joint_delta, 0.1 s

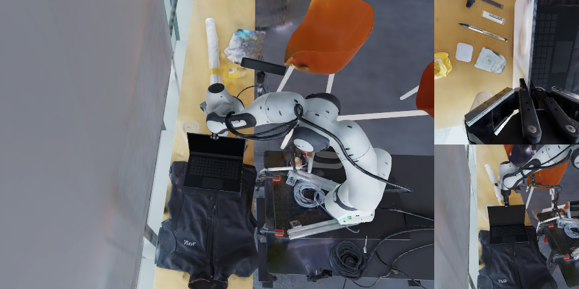R joints -23 40 -5 -95 15 130 -36, 603 -281 194, -1 15 -99, 2 99 15, 5. Camera 528 464 1590, 4 -45 -89, -100 -9 0

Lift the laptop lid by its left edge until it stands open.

R474515512528520473476495
